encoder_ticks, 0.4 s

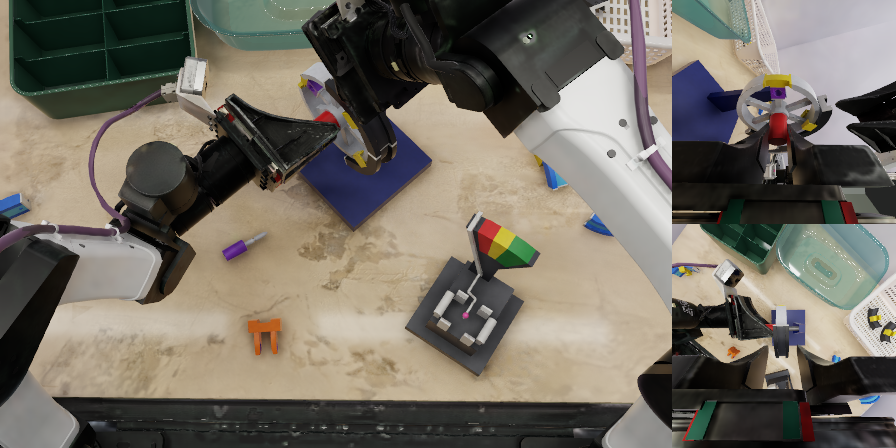R joints 39 103 113 -56 -2 -4, 351 -17 278, 51 46 -73, 68 -73 1, 48. L joints -27 103 32 71 21 -77, 350 24 160, 67 -74 0, -17 -15 97, 24. Camera -2 -2 848, 33 1 -94, 1 -100 -1
2491,3215,3335,1406,2026,2008,48,1743,3219,2417,2858,2286,1175,24

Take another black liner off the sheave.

2491,3209,3242,1492,2027,2008,48,1748,3246,2412,2889,2284,1013,9
